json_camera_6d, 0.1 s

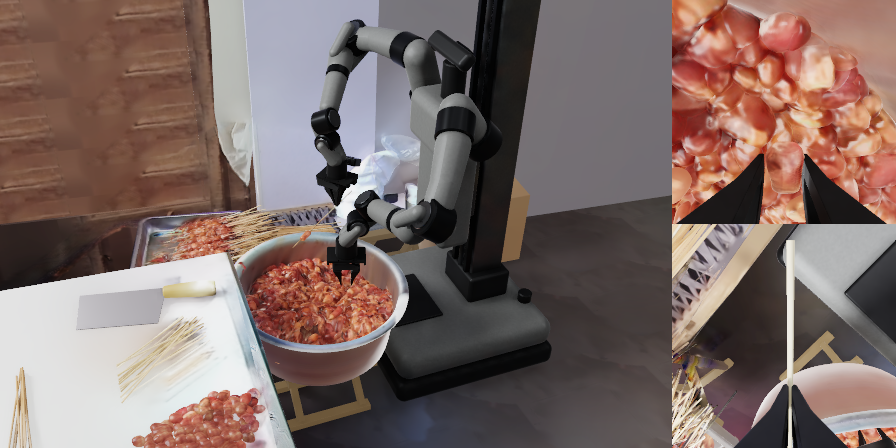R 4 -62 2114, 1 83 56, 87 27 -41, 2. L 27 153 1995, 0 83 56, 100 0 -1, 24. Camera 1601, 0 -83 -56
{"right": {"position": [0.004, -0.062, 2.114], "rotation": [0.489, -0.495, 0.719, 0.872, 0.269, -0.408], "gripper": 0.002}, "left": {"position": [0.027, 0.153, 1.995], "rotation": [0.010, -0.562, 0.827, 1.000, 0.005, -0.009], "gripper": 0.024}}

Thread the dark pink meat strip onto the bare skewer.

{"right": {"position": [0.004, -0.062, 2.114], "rotation": [0.487, -0.496, 0.719, 0.873, 0.267, -0.408], "gripper": 0.000}, "left": {"position": [0.026, 0.150, 1.992], "rotation": [0.010, -0.562, 0.827, 1.000, 0.005, -0.009], "gripper": 0.021}}
